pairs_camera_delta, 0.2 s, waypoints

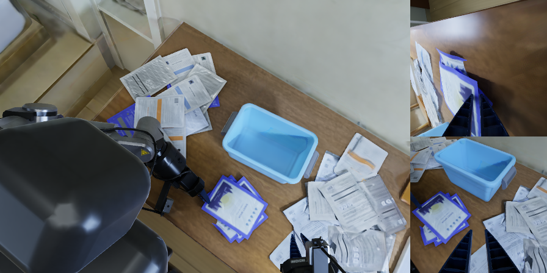R 225 250 823, -7 -51 86, 99 -12 1, 18. L 3 189 1013, 56 68 48, -57 -11 82, 9. Camera 1041, 0 -36 -93

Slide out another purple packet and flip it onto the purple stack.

R: grip=+1 | L: position x=-1 y=+1 z=+0 rotation rx=+0.2 ry=-0.2 rz=+0.4 grip=+10
